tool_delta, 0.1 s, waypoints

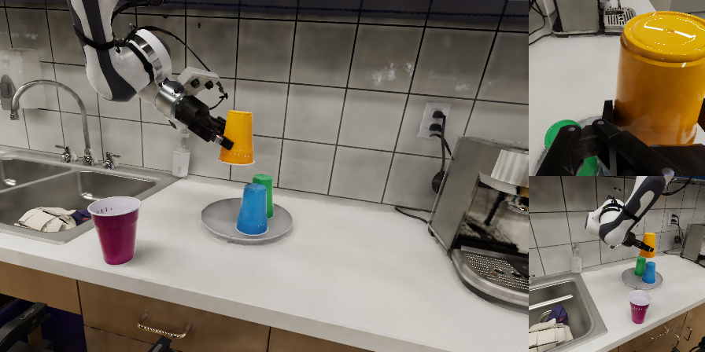R -55 115 626, 86 43 -26, -29 -1 -96, 76. Camera 476, 3 29 96, 100 -9 0

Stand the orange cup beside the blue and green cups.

R457478465500503501499
